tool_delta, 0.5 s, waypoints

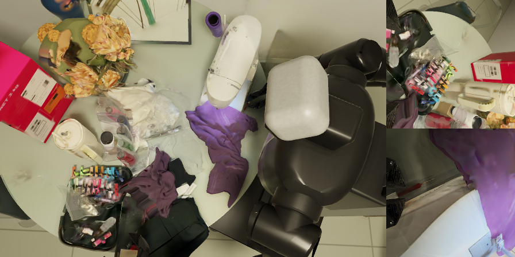R 243 1242 481, -66 75 -11, -52 -34 78, 13. L -237 1009 -71, -56 58 59, 73 1 69, 92. Camera 1258, 0 96 28, 100 0 0

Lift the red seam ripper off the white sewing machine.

R499501503500500500487
